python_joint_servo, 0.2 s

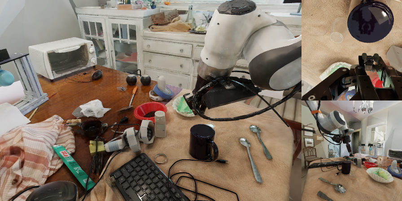R joints 71 4 -67 -141 -29 150 69, 524 2 163, 20 -26 -94, 66 74 -6, 25. Camera 378 533 518, 46 -72 -51, -85 -53 -2
arm.servo_j([1.237, 0.067, -1.167, -2.454, -0.499, 2.624, 1.203])
arm.gripper.move(0.025)

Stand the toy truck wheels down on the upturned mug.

arm.servo_j([1.252, -0.091, -1.167, -2.535, -0.639, 2.607, 1.387])
arm.gripper.move(0.000)
